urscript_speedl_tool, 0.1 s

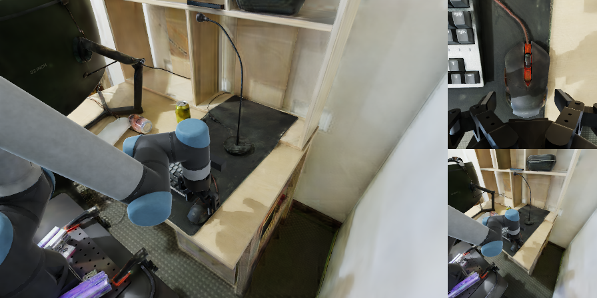R -70 599 419, -1 100 0, 83 1 -56, 78. Camera 649, 1 66 75, 100 -1 0

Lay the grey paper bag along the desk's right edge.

speedl(in_tool([-0.025, -0.129, -0.093, 0.06, 0.11, 0.61]), a=5)
rq_move(21)
